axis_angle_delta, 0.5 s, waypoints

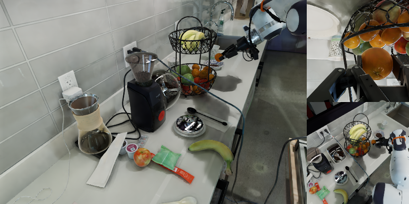R 496 -626 182, 79 21 -58, -24 97 2, 48. Camera 314 540 613, 42 -73 -54, -88 -46 -6

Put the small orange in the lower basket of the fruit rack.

position: 7.3 1.7 -2.8; rotation: -0.94 0.09 -0.33 0.6; gripper: 4.8
